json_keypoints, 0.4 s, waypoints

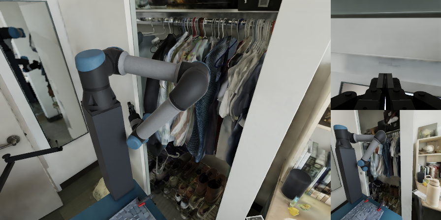R 248 185 433, 29 90 34, 11 32 -94, 1. Camera -233 -721 996, 57 64 -52, 75 -67 0
{"arm": {"points": [213.7, 78.0, 392.6, 247.1, 182.0, 443.4, 249.3, 188.8, 423.6]}}

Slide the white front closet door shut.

{"arm": {"points": [218.8, 78.2, 392.3, 252.2, 182.4, 442.7, 254.4, 189.0, 423.5]}}
